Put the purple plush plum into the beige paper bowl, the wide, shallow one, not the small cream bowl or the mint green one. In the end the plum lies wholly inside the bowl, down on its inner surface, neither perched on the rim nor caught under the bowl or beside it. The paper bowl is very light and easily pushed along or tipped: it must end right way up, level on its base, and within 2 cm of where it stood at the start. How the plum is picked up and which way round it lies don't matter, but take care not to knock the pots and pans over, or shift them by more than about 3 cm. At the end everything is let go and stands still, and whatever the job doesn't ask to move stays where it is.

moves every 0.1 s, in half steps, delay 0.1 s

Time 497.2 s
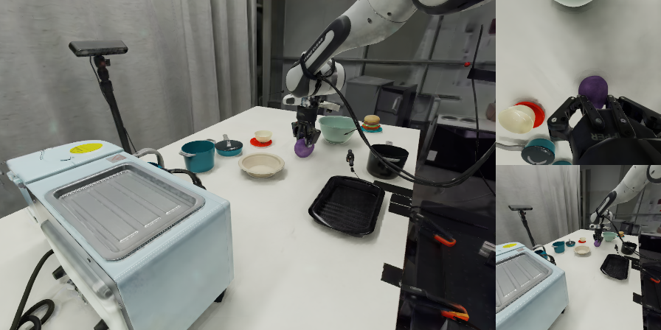C528 R555606470500600499550499413037e596483374

R475418484
R456394469
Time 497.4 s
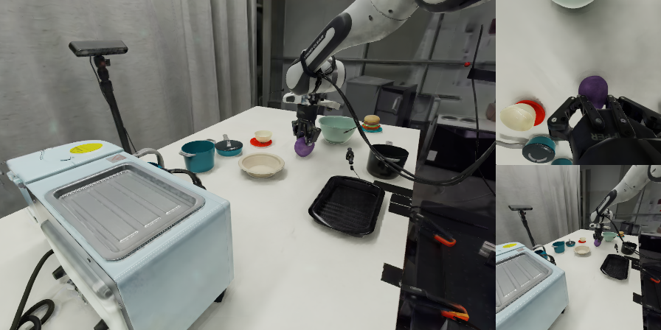C528 R554602469499600498550498413037e597481373

R440402456
R437418447504504498490
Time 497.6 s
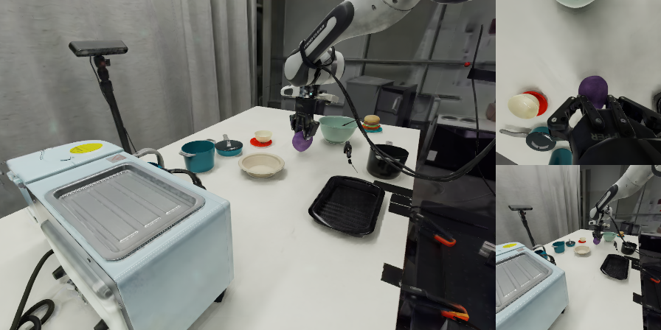C528 R549594466499600498551499414037e597478370

R441442447505504496490
R444464447505504496490
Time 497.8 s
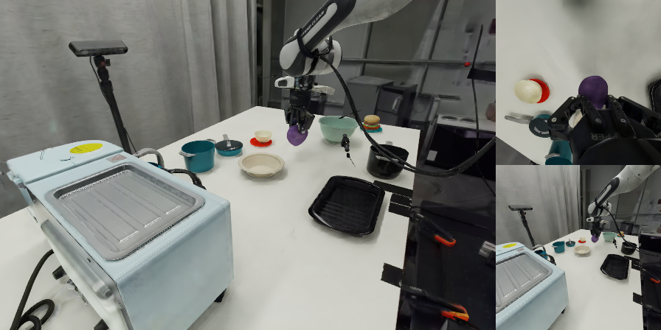C528 R543589462498600498551499414037e596475367

R442474446503506495490
R443480448503506495490
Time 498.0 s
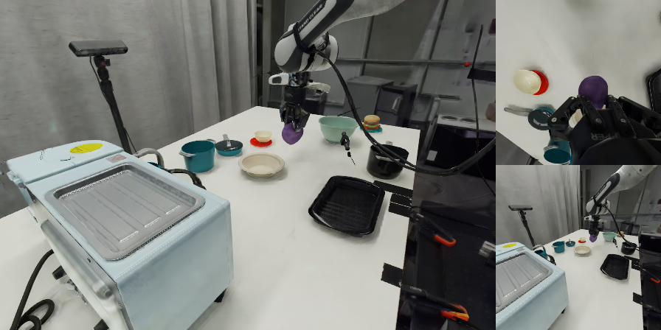C528 R538587457499600498551499414037e595473364

R438486448504506498490
R435490446504504498490
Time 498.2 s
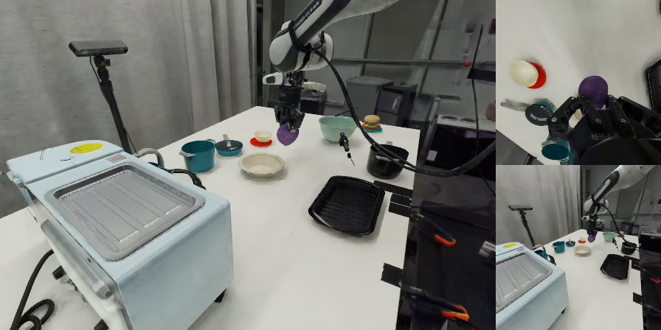C528 R533586453500600498551498414037e594473362

R436492448504504498490
R437498450504504498490
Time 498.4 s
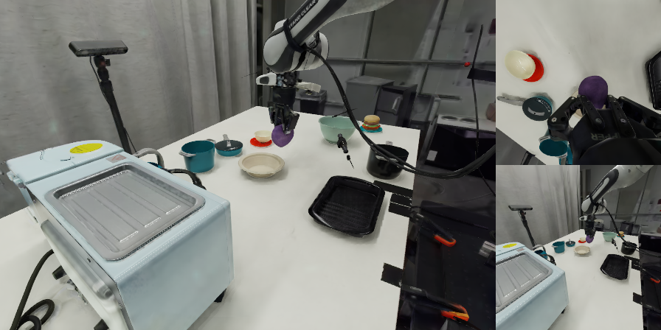C528 R528586449500600498551498414037e593473361

R441504455504506498490
R448506463504506498490
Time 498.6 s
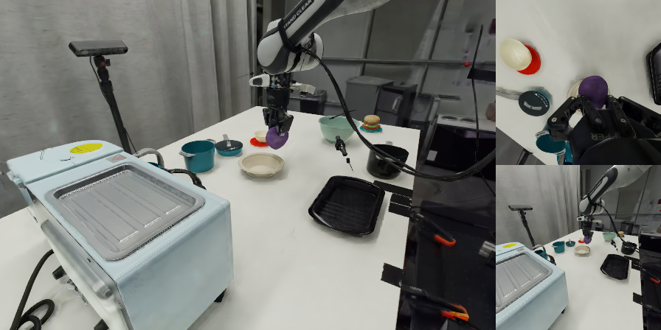C528 R523586444500600498551498414037e591473359

R456508472506506499490
R466508483506504499490
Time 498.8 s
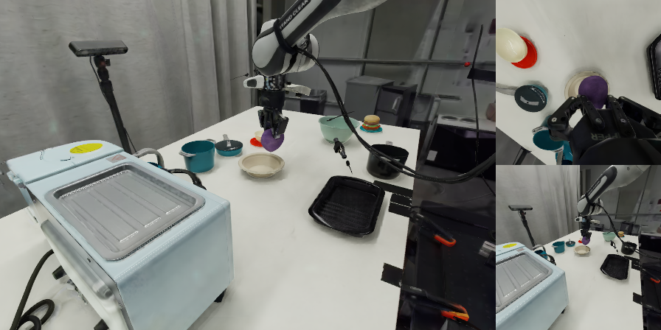C528 R520586441500600498551498414036e590473358

R472514491506504499490
R477518499504504501490
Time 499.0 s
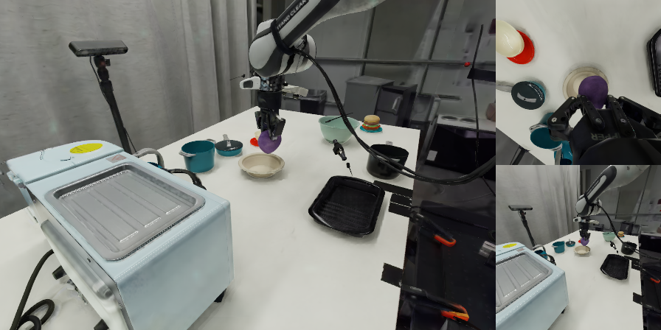C528 R518587438501600498551497414036e590473357

R477520502504506501490
R478522505506506502490
